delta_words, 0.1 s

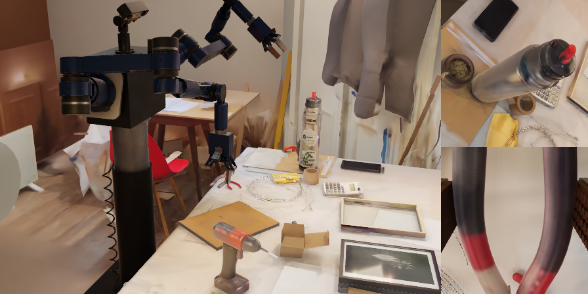R 1 764 1746, 0 100 0, -91 0 42, 52. L 261 380 2182, 70 69 -21, 23 -49 -84, 75. Camera 852, 0 34 94, 100 0 0

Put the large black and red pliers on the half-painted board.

R tipaway 0 close 41 L right 1 down 38 near 71 tipnear 3 ccw 1 tipleft 8
